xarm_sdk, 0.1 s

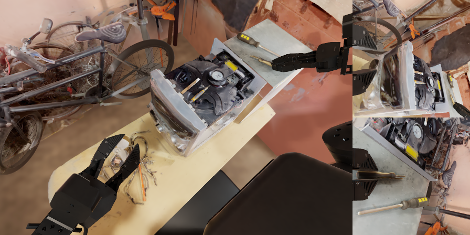R 292 -523 309, 72 33 -61, 38 -92 -6, 14. L 336 77 408, 49 -70 -52, -86 -32 -39, 36. Camera 172 54 816, 33 -26 -91, -62 -78 0
right.set_servo_cartesian([292.4, -522.9, 308.7, -174.4, -51.9, 17.9])
right.set_gripper_position(111)
left.set_servo_cartesian([335.6, 76.8, 408.3, -142.9, -49.6, -99.9])
left.set_gripper_position(281)

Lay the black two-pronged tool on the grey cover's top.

right.set_servo_cartesian([292.4, -522.9, 308.7, -174.5, -52.0, 17.9])
right.set_gripper_position(276)
left.set_servo_cartesian([335.4, 76.6, 408.3, -143.0, -49.7, -99.8])
left.set_gripper_position(282)
